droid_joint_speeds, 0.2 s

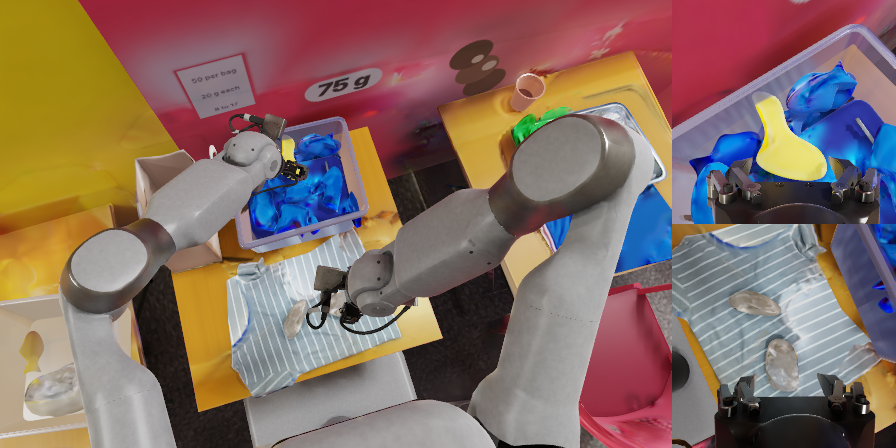R joints -123 -64 59 129 110 -26 21, 302 -98 203, 12 11 -99, 91 -40 6, 69. L joints -25 -84 90 -56 -119 38 -14, 651 -51 156, 31 -22 -93, -58 -82 0, 84. Camera 141 -29 1256, 29 -8 -95, -27 -96 0

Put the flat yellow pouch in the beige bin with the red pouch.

[0.00, 0.00, 0.00, 0.00, 0.00, 0.00, 0.00, 0.21, -0.04, 0.01, 0.11, 0.01, 0.35, 0.01, 0.45, 0.04]
